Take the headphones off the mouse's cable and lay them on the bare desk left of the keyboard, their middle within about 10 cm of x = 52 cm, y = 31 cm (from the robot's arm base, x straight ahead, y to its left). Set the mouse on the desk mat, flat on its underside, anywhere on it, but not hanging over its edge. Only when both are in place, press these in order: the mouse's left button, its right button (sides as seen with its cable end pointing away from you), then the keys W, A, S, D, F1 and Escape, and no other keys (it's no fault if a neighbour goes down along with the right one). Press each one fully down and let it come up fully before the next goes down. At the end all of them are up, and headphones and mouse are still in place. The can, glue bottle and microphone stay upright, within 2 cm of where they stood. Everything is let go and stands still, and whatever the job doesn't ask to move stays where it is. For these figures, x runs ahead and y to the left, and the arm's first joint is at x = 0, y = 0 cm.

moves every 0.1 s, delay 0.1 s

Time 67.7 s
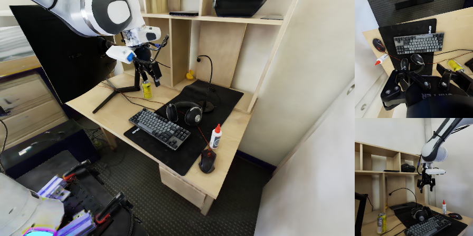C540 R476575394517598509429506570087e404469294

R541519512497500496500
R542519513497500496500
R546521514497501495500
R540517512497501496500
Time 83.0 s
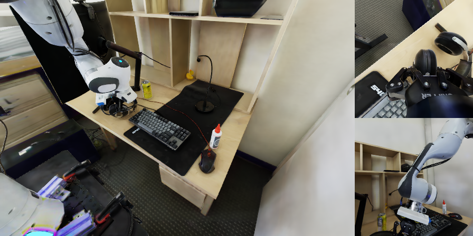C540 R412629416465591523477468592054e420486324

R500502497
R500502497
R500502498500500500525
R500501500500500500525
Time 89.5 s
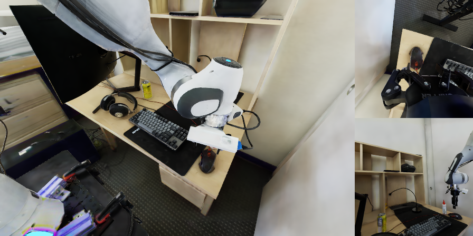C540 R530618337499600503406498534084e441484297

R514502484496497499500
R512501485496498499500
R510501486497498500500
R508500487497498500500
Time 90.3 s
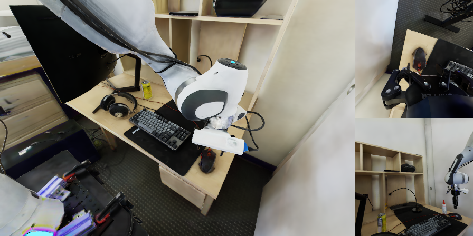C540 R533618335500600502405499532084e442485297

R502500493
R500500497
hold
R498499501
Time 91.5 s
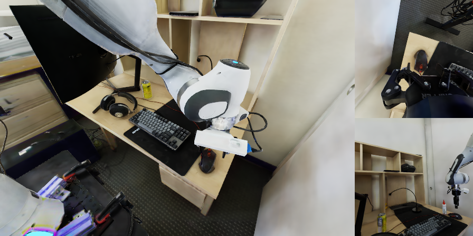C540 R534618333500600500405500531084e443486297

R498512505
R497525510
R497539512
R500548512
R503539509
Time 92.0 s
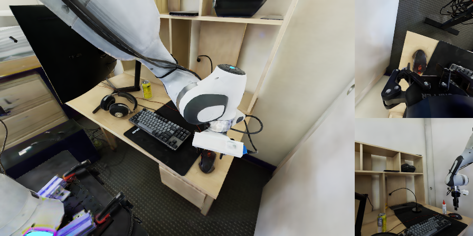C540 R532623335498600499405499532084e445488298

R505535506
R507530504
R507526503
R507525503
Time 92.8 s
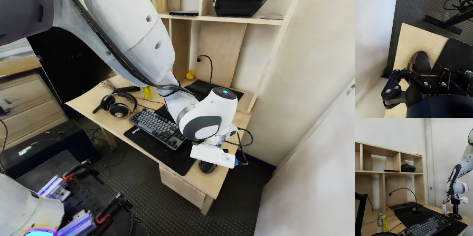C540 R532639336498600499405498532084e452496301

R505501501500499497495
R504502501500499498495
R502502500500499499460
R501502499500500500460
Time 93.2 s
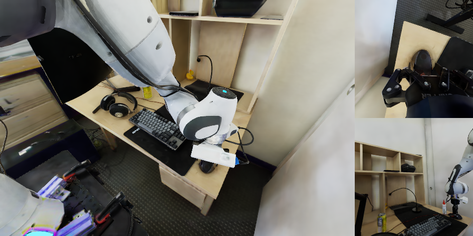C540 R533639337500600500405500531075e452496301

R500501498500500500460
R500501499500500500460
R500501499500500500460
R500501499500500500460
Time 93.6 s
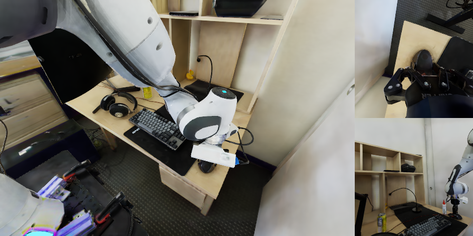C540 R533639337500600500405500531068e452496302

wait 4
R498495499
R497489500
R496482500
R495476500
R494476501
R493478501
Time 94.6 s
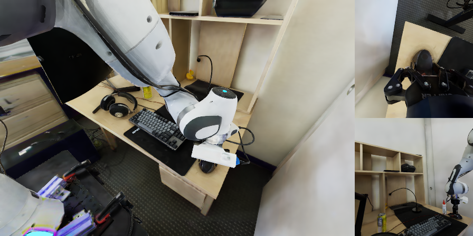C540 R534638337501600500405501531068e452496301

R491482500
R490485500
R489487499
R490488500
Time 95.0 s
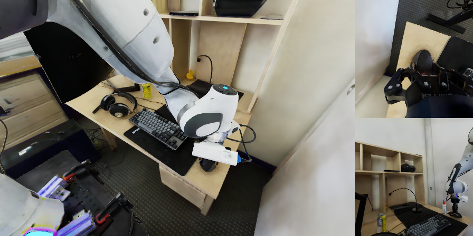C540 R534635337501600500405501531068e451494301

R492490500
R495494500
R498498501
hold
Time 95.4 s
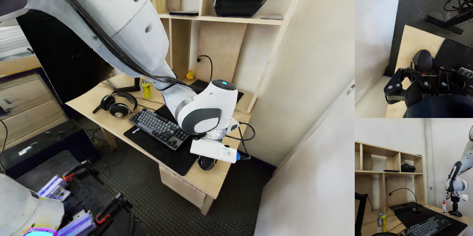C540 R532632336500600499405500531068e449492301

R501503502
R501503502
R502503502
R502503502
R502503502
R503503501
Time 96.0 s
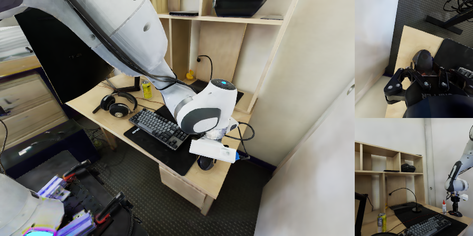C540 R531632336500600499405500531068e448492300

R503503501
R503502501
R503502501
R504501501
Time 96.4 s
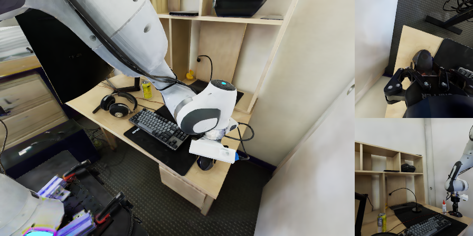C540 R531633336499600499405500531068e449492301

R504500501
R504500501
R503500501
R502500500
hold
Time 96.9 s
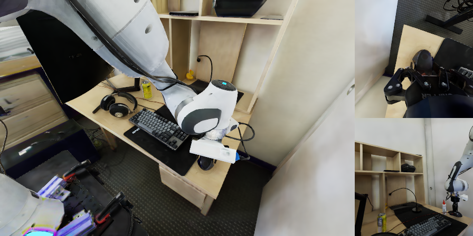C540 R532633337500600500405500531068e449492301

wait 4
R488500502500504500490
R476500504500508500490
R462501506500513500490
R449500506499516500490
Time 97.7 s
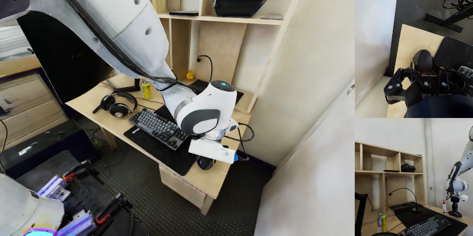C540 R530634338500600501407500536068e448492301

R447496505499516500490
R444492503499517500490
R444489500499518499490
R450489497499516499490
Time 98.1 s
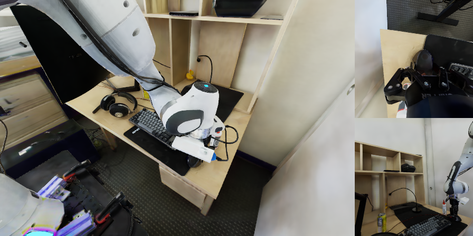C540 R517636342499600501413499550068e444489303

R459495495499513499490
R467502494499510499490
R478502493499507499490
R485501493498505499490
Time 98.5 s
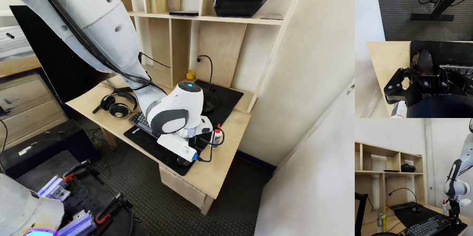C540 R508637342499600501419499558068e441486304

R490497494499503499490
R492496495
R492496495
R492497495
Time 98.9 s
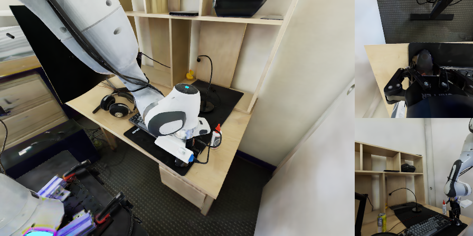C540 R508638342500600501420499559068e440486304

R492499495
R494500497
R495501498
R496502498
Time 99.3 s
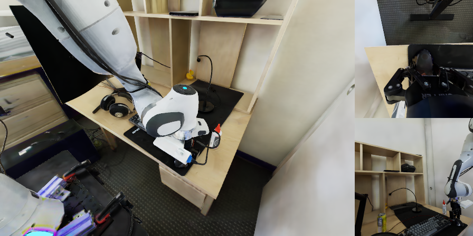C540 R507638341500600501420500560068e440486304

R496503498
R496503498
R496502498499500501514
R496502498499500501508
R496502498499500501508
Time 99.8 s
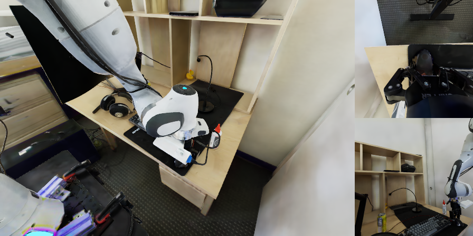C540 R507638341500600500420500560074e440486305

R496501499
R497500499
hold
R500492500
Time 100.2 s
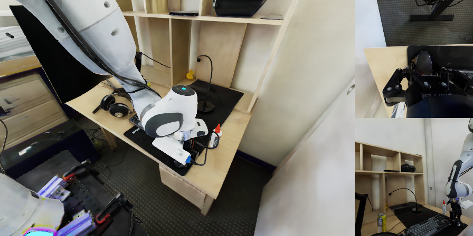C540 R506639341500600500420500560076e439486305

R502485501
R502473501
R501462501
R502456503495500504476
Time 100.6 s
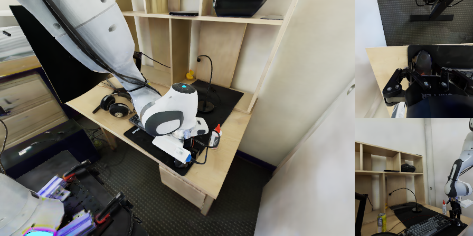C540 R506635341500600500420500560076e437484304

R502454505490500508476
R505463510486500510460
R510473513485499510470
R514488513485499508466
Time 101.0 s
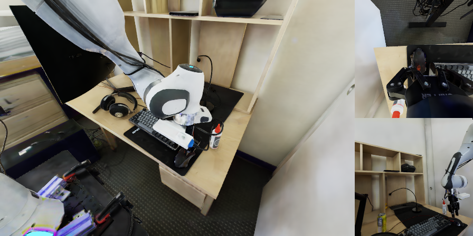C540 R504623344491599492421498561043e433482304

R516500512486499507476
R518509511486499507472
R519513511487499507483
R519512508490499504490
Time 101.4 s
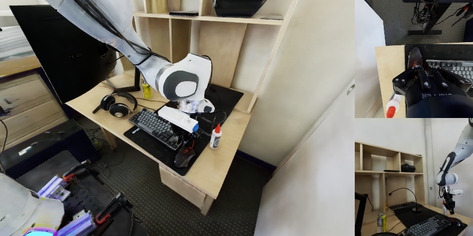C540 R505621348484597483421498561011e435484307

R519512506491499503493
R517511504492499502493
R516509503492499502495
R515510502494498501500
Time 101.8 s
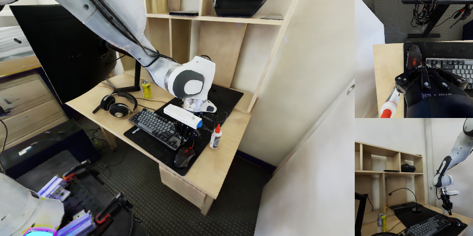C540 R506624351479595477421497561000e439490312

R514511501495498500500
R513512499496499499500
R512510498496499499500
R512507498496499499500
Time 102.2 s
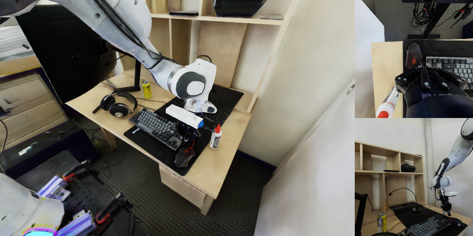C540 R507627352478594476421497561000e441492314

R512505498496499499500
R512503498496498499500
R511502497496498499500
R511502496496498499500
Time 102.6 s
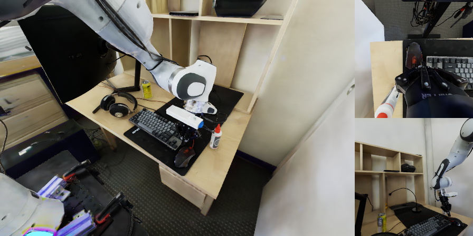C540 R507627353478594476421498561000e442493315

R510502496497499499500
R509502497
R506502498
R504502498
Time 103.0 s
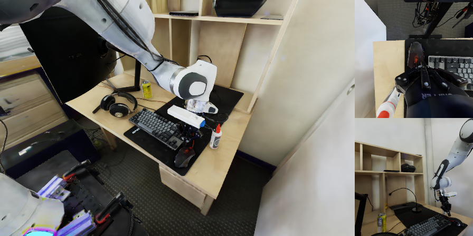C540 R509628352479594473420500560000e443494315

R502501499
hold
hold
R499499500
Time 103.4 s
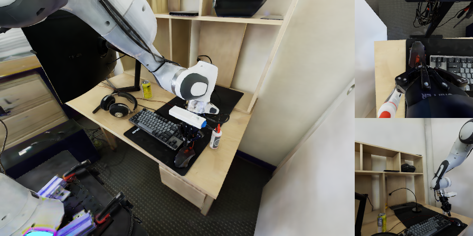C540 R510628352479594472420500561000e443495315

R498499500
R498499501
R497499501
R498499501
R498499500
